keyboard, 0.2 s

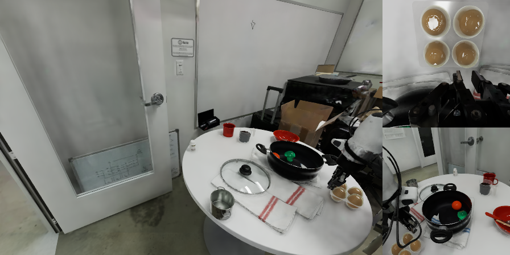R 614 521 483, -7 100 6, -69 0 -73, 21. Camera 582, 0 45 89, 100 -1 0

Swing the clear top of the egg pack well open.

> x1
